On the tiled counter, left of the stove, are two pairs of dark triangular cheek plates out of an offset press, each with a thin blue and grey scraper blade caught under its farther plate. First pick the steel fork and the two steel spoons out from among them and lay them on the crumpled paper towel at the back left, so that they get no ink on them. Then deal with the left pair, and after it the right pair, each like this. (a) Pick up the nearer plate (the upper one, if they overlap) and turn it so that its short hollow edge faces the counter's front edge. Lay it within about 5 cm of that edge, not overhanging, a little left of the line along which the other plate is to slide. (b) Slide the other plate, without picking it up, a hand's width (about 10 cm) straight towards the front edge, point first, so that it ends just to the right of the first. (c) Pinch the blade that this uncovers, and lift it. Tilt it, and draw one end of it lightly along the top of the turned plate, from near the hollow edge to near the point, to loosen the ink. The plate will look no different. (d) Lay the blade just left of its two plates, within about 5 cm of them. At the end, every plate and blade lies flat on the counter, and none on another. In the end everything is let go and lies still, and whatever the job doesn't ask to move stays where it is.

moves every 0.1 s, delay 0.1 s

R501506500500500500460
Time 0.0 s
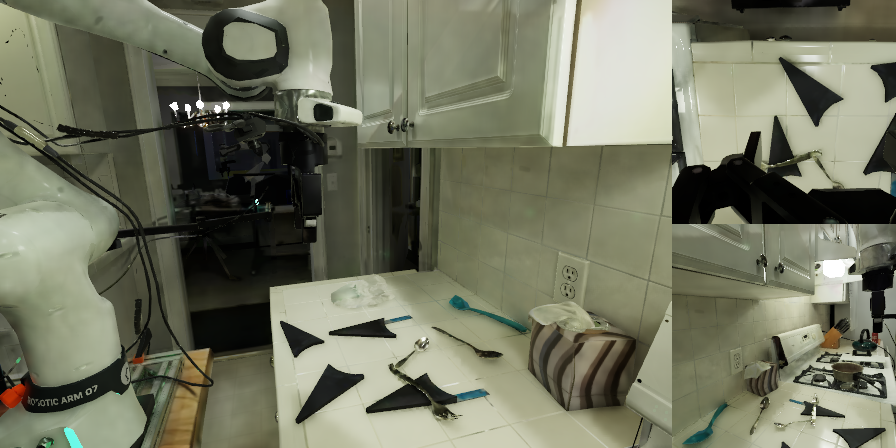C513 R484539382495600499477500597089e373452356

R501511501500499500460
R507525504501497500460
R514538508501495499460
R524554514501491499470
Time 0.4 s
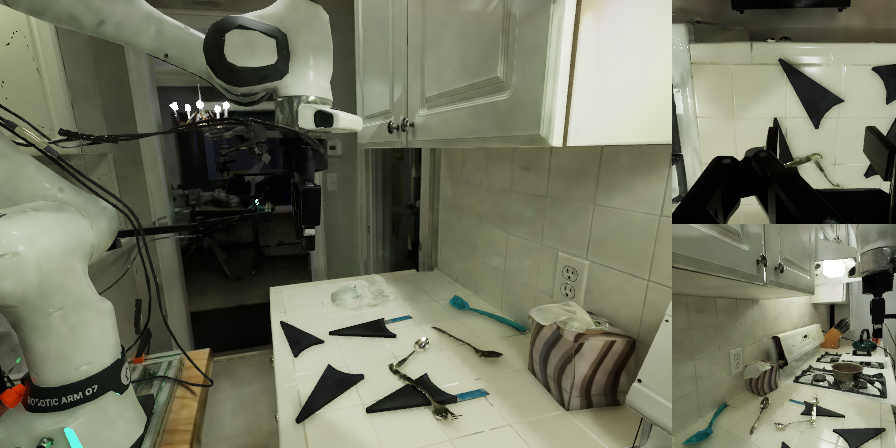C513 R485542382495600499476500597060e375451356

R532565519501488499481
R543574525500484500491
R551580530500480500500
R562584535500476500500
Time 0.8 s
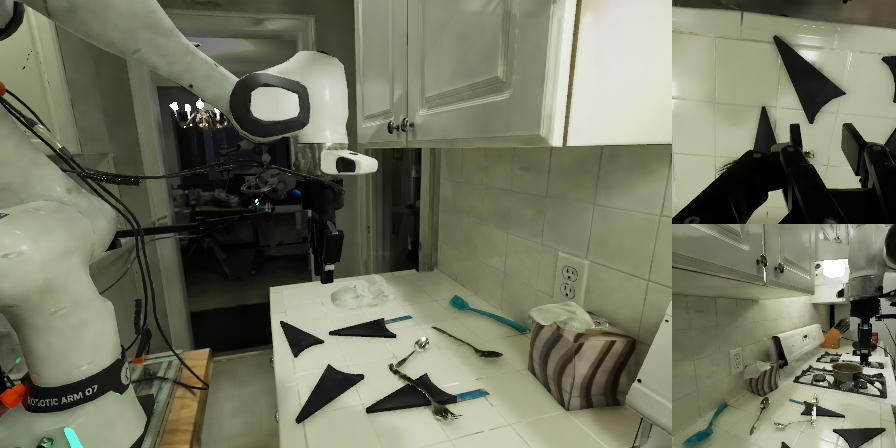C513 R493560388497600499465500594035e389448359

R570586539500473499500
R576585541500473499500
R578584542500473499500
R573577539500475500500
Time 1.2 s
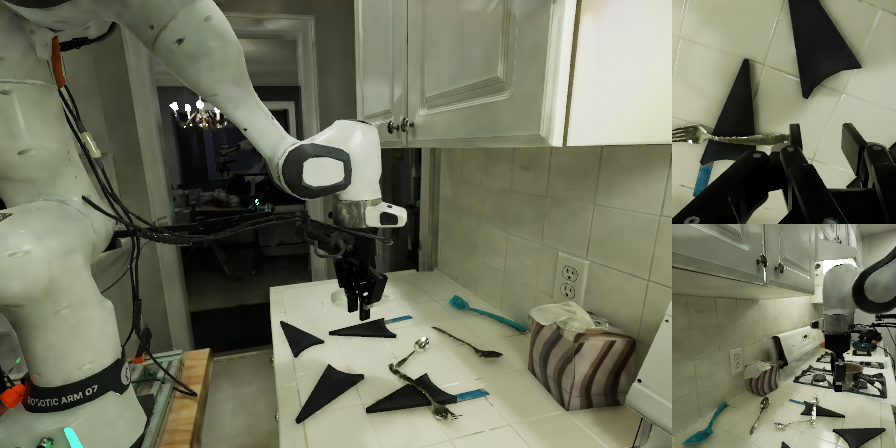C513 R509583398499600500444499583035e418450367

R568570536500477499500
R558555530500480499500
R550543525500483499500
R539525519500488498500
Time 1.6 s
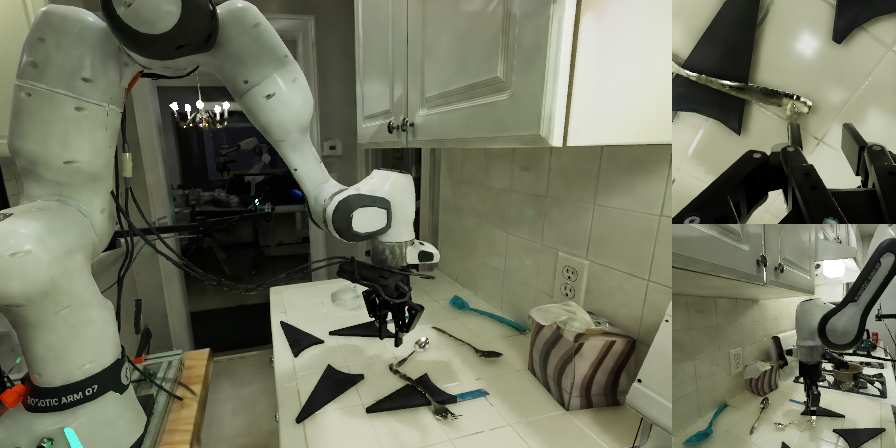C513 R525604408498600500427499569035e442461375

R531512514500491498500
R521503508500494498500
R514499505500496498500
R509498502500497499500
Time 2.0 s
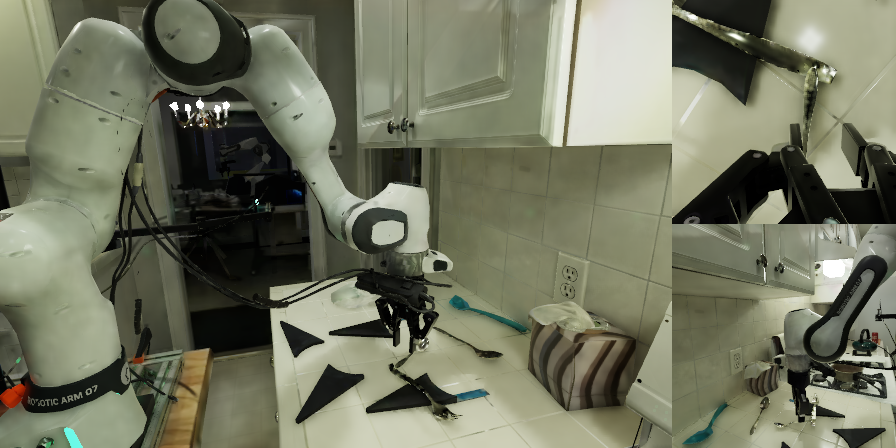C513 R532609411499600500423499563035e450467378

R507498501500497499500
R506499501
R505499501
R505499500
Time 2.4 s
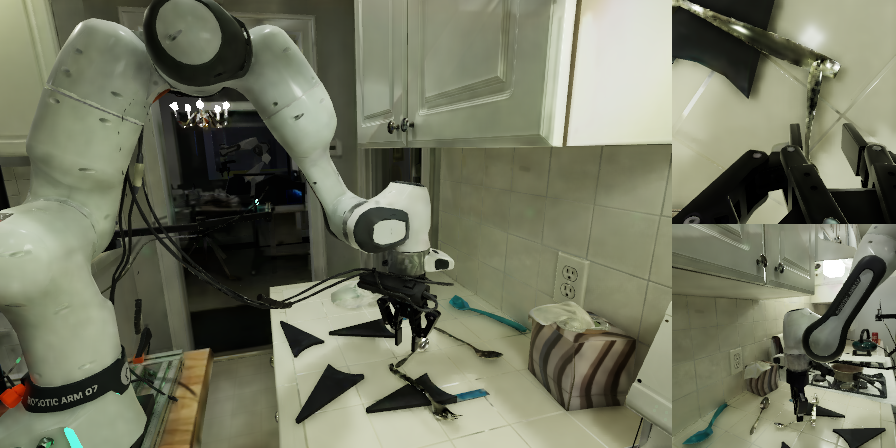C513 R533608412500600500422500562035e450467378

R503500500
R502500499
hold
hold
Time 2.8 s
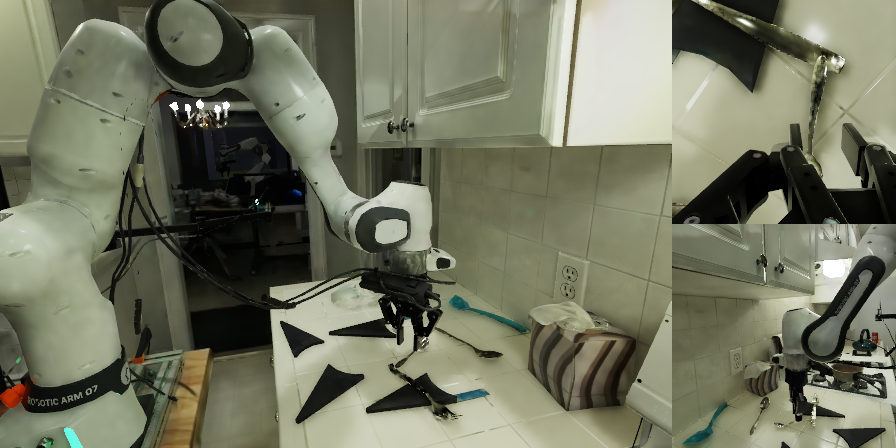C513 R534608412500600500421500561035e451467378

hold
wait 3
R500505500500506500500
R501511499500512500500
R501516499500512500500
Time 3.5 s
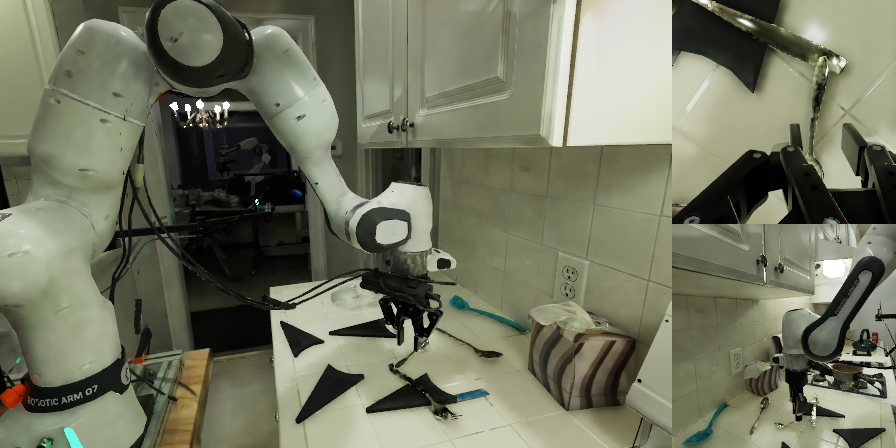C513 R534609412500600500422500562035e451468378

R502518500500509500500
R504517500500506499500
R504515501500505498500
R505510501500505498500
